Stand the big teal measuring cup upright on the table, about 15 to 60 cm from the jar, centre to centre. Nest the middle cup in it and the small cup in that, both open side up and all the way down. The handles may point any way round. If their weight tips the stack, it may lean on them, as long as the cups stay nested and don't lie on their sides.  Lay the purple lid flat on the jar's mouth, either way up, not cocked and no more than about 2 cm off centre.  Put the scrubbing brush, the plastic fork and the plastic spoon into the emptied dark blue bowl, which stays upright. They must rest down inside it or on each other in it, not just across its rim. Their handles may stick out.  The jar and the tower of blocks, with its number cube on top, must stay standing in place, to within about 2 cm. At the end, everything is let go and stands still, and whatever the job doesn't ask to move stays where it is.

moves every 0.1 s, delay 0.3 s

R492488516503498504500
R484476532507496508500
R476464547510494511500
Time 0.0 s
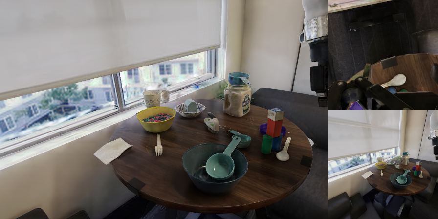C523 R609561368511596475415496447088e671493290

R473457555511493513500
R471455559511493513500
R469455560510493513500
R468456560510493513500
R467456560510492514500
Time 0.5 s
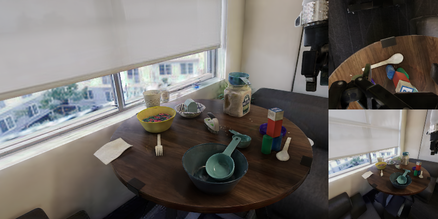C523 R603552380502599486419493442088e670492292

R469460555509492512500
R472463550508493511500
R476470541507494509500
R479475535506495508500
R484481527504496506500
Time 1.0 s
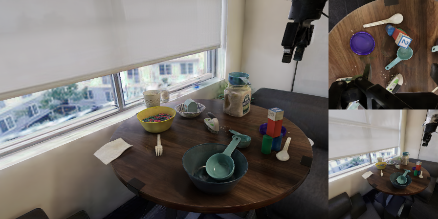C523 R594537399487599499425489435088e665492300

R487484521503497505500
R490487516503497504500
R491490513502497503500
R493492510502498502500
R494494508
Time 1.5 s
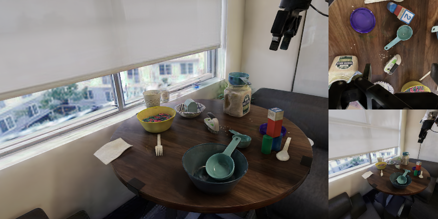C523 R589530409480598504428488432088e661492305

R495495506
R496496506
R496496505
R496497505
R497498503
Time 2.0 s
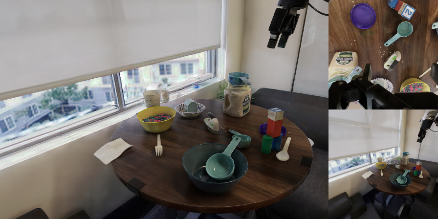C523 R588529411479598505429488431088e660492307

R498499502
hold
hold
hold
hold
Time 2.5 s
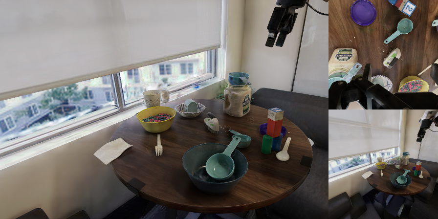C523 R587528412478597506430488430088e660492307

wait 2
R499504508500500500460
R497508517500500500460
R493514530502500500460
R491519539503501499460
R489521543504501498468
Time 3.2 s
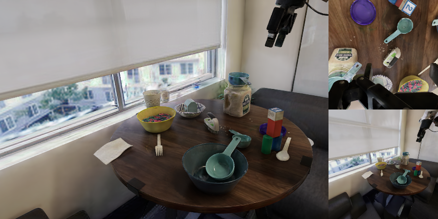C523 R587528413478597506430488430081e659492308

R489521545504501498478
R490520547505501498487
R492519547506501497500
R493519548506502497500
R494519548507502497500
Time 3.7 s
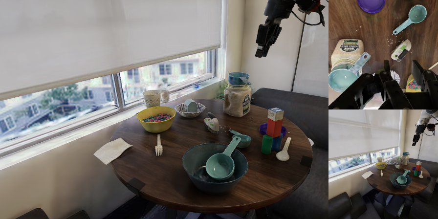C523 R583535426478597510429491430036e654494315

R495518548507502496500
R496518547507501496500
R497516544506501496500
R498514539505501496500
R500509530504501497500
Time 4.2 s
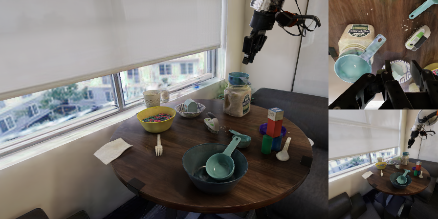C523 R579543442479596518428497431034e647497324

R501507526503501497500
R502505522503501498500
R503504521503501498500
R504505519502500498500
R504505517
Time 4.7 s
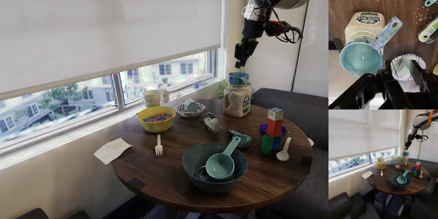C523 R576548452481596522427501432034e642501331

R504504516
R504504515
R504503512
R504503510
R504502509
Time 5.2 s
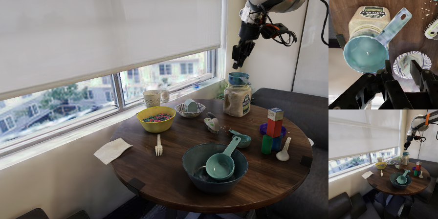C523 R576550457482595524427503432034e640503334

R504501507
R505501505
R505501504
R505501503
R505501502
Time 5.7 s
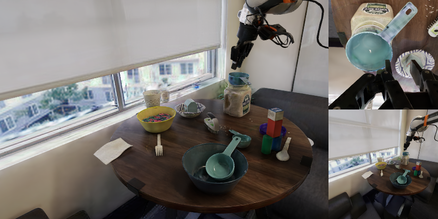C523 R575550460482595524427504432034e639505336

R503501500
hold
R500500498
R499500498
hold
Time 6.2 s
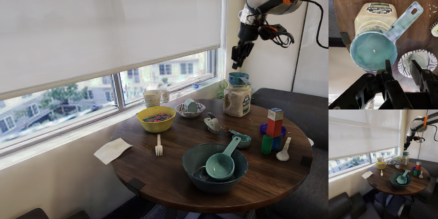C523 R577551461482595524427504432034e639505337

hold
hold
hold
hold
R499512503501500499500
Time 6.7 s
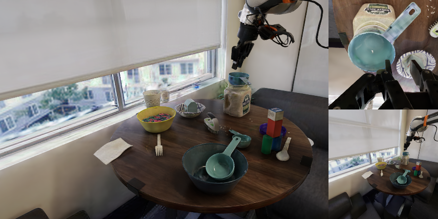C523 R576551461482596524427503432034e639505338

R498521504
R497524505502499499500
R496526506
R496523505
R497520504
R497515503
R498512502
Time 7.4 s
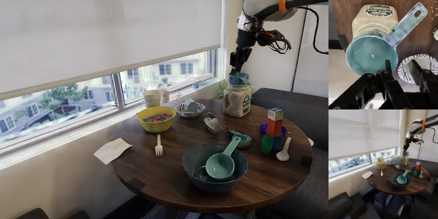C523 R576557462484596523427505432034e638506339

R498510502
R498510502
R498509502
R498509502
R498509502
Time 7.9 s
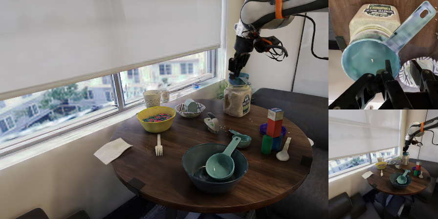C523 R575562463484596523427505431034e638507340

R498507501
R498505500
R499503500
R499502500
R500502499
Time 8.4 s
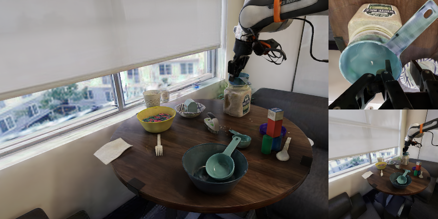C523 R575564464485596523427505431034e637508340

R500501497
R501499496
R501497495
R501497496
R500498497
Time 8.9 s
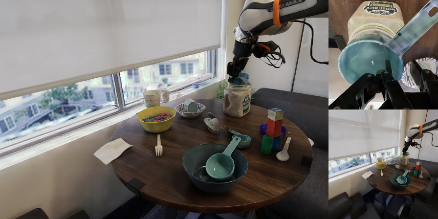C523 R574566465484595525428506431034e637508340

hold
hold
hold
R499501502
R500500502
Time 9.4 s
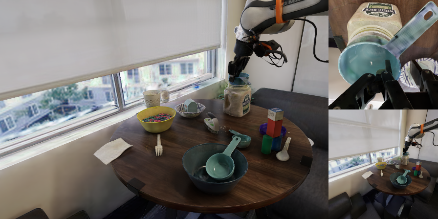C523 R574565464483595525428505431034e638506339

R500500502
R500500502
R500500502
R500500502
R500500502
R500500502
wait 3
R498500501
R498500501500500500466
R498500501500500500466
R499500502500500500469
R499500502500500500478
R499500501500500500488
